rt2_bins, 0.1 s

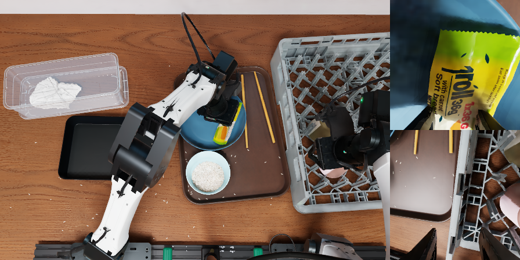R 231 -247 182, 21 22 -95, 19 -97 -18, 33. L 368 -49 36, -10 -35 -93, -39 -85 36, 30. Camera 26 39 914, 34 0 -94, 0 -100 0

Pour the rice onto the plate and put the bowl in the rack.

0 128 128 128 128 128 128 166 130 128 139 126 126 127 255
